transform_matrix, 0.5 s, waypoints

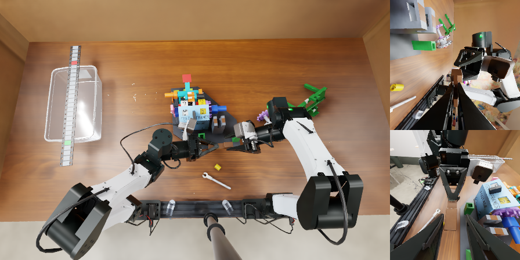R 211 -95 176, -11 88 -46, 99 12 -1, 40. L 200 -41 176, 13 -98 -17, 4 -17 98, 8. Camera 29 18 894, 30 0 -95, -1 -100 -1
right matrix: -0.048 0.993 -0.111 0.211 0.453 0.121 0.883 -0.095 0.890 -0.008 -0.455 0.176; gripper: 0.040
left matrix: 0.991 0.036 0.131 0.200 0.135 -0.170 -0.976 -0.041 -0.013 0.985 -0.173 0.176; gripper: 0.008

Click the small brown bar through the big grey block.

right matrix: -0.020 0.996 -0.092 0.204 0.450 0.092 0.888 -0.096 0.893 -0.024 -0.450 0.173; gripper: 0.027
left matrix: 0.991 0.034 0.131 0.200 0.135 -0.169 -0.976 -0.041 -0.011 0.985 -0.172 0.177; gripper: 0.000
